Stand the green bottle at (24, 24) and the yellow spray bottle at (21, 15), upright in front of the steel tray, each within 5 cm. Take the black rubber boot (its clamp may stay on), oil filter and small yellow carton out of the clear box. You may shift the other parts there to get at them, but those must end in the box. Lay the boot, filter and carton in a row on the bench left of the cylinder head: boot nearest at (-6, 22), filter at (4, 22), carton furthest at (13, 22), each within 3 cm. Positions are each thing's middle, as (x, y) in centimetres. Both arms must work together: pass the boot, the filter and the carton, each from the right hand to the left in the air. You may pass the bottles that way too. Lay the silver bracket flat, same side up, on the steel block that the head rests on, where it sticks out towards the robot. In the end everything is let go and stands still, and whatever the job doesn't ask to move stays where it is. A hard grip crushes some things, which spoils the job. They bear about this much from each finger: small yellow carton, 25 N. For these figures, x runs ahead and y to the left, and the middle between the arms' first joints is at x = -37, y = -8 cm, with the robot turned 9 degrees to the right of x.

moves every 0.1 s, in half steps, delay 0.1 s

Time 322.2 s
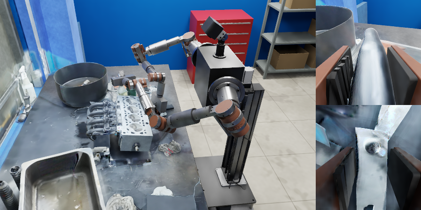C534 R498775617485599493455500590029e470702690 L436716646466533588593500536028e499707515

R504438500 L490412499
R505422489500498500490 L484382496
R506416481500496500490 L482366496
R509436459500490502490 L483362492
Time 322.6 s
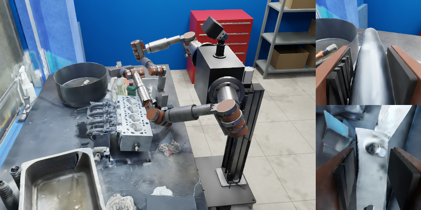C534 R499761617486599494455499589029e469696686 L433697645466533588593499536028e496696516

R511458439500484502490 L483366490
R515478421498478500490 L487382474
R516494411498476500490 L492394459
R515504413500478500490e522516426 L501422436502502500490
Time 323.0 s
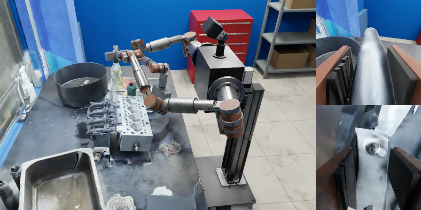C534 R502753603487599492443499582029e470691673 L432670642467533588594500535028e493679516

R513508419500478500490e525520432 L504444412
R510520441500484498490 L504470388500502500490
R506528460500492500490 L510482374
R502528482 L508490368500502502490
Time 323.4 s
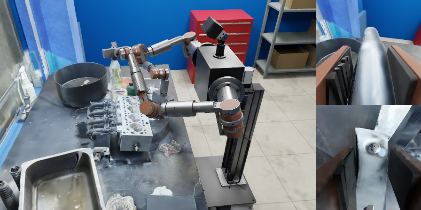C534 R504756587488599489432499574029e474694661 L433660621469533589594500533029e489680501

R501526494 L511494364e495554415
R500518500 L509494362500502500490e502556426
R502510500 L512492369
R500504500500498500518 L512490367502502500490
